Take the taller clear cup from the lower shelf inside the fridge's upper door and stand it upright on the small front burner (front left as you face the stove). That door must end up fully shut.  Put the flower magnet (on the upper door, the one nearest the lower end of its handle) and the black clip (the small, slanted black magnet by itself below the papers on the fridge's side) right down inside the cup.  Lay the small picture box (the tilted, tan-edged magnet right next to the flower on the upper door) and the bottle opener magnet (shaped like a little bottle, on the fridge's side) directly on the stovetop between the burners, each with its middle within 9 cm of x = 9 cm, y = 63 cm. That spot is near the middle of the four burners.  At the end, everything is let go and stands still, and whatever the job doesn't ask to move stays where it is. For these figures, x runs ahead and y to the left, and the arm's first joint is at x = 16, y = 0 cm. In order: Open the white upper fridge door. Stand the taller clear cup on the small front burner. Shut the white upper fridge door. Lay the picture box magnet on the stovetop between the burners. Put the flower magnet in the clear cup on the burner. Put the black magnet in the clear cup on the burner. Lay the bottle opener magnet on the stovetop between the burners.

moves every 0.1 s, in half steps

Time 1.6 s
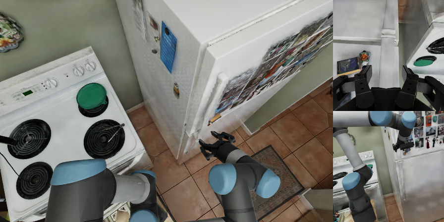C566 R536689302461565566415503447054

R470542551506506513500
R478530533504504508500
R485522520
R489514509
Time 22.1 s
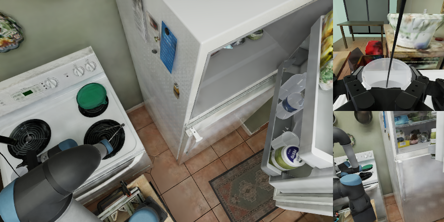C566 R317732265414526456455500589077

R491532495
R494520500
R497512501
R497508501500500500514
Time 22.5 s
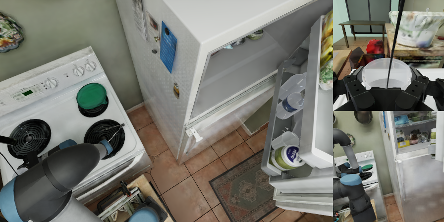C566 R317734264414526455454500589077

R497504501500500500508
R497504501500500500508
R497502501500500500508
R499502502500500500507
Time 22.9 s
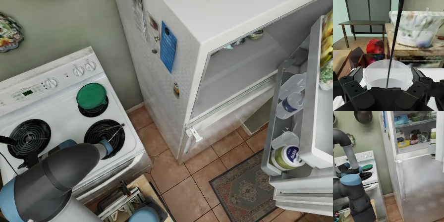C566 R316735264414526455453500589085

hold
hold
hold
R512494508
R523490514
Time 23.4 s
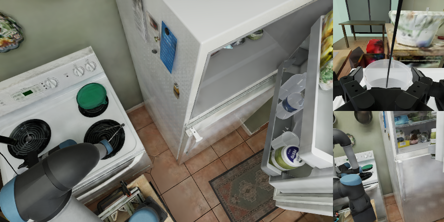C566 R317735265414526455453500588085

R551480530497502497500
R577472541494506494500
R608468554478514484500
R630468564464524475500
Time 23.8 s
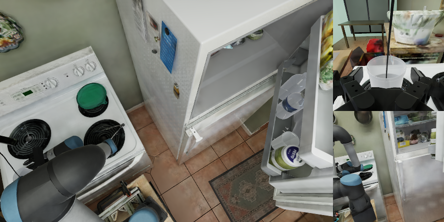C566 R324733270414527456456505590085

R658472571445538462500
R676476573431548455500
R692484574420558449500
R703488574412564449500
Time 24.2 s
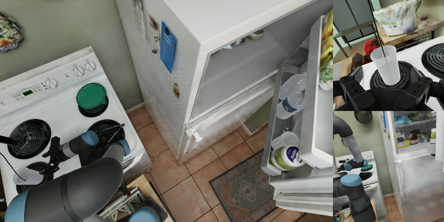C566 R344730280412532465476535591085

R711494570407570449500
R716498567405572451500
R722502561402576454500
R726506556401576456500
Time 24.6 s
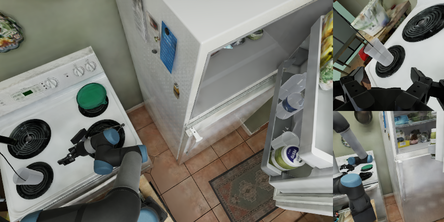C566 R370729289411540477512569572085

R732506545400578458495
R736508538401578462495
R743504524400578464494
R749502513399578468490
